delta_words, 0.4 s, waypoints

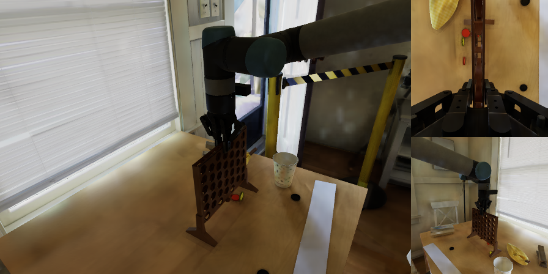R 26 360 618, 1 100 -1, 81 -1 -58, 15. Camera 633, -3 47 88, 100 6 0

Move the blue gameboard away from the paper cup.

R left 131 up 8 near 92 tipaway 0 close 15
